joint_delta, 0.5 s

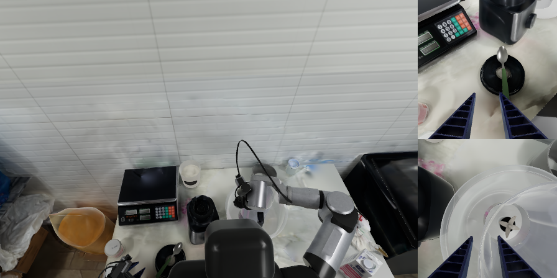R joints -88 -66 72 -120 -76 76 -30, 399 -145 218, 36 7 -93, 31 -95 5, 39. L joints 58 34 39 -129 -71 -59 -15, 163 344 160, 61 -47 -64, -62 -79 0, 39. Camera -66 39 1222, 67 -3 -74, -6 -100 -2

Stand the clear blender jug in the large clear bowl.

R411450428506360580459501 L500500500500500500500501
